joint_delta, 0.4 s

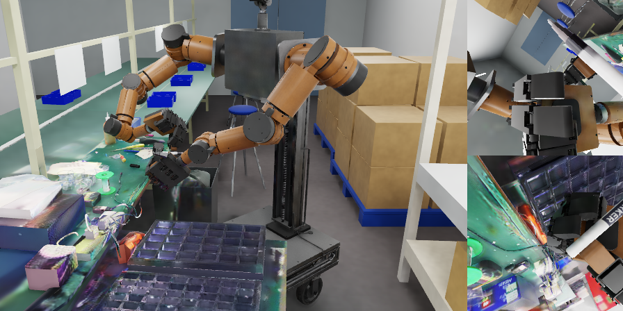R joints 145 -64 -17 44 -143 -95 -10, 421 -124 184, 34 62 -71, -19 -69 -70, 38, tips -97 -77 146, -97 -117 153, -71 -131 148, -38 -91 42, -19 -109 34. L joints -129 -98 -52 41 -25 -21 74, 494 -152 152, -43 -84 34, -2 -37 -93, 10, tips -97 82 140, -85 100 142, -54 104 132, -37 91 42, -18 109 35. Torso joints 625. Base. Camera 1283 1380 766, -58 -74 -34, -78 62 0

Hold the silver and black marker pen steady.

R505527504547492517489499t500500500i500500500m500499500r500500500l500500500 L500500501500500500499498t500500500i500500500m500500500r500500500l500500500 B500500500
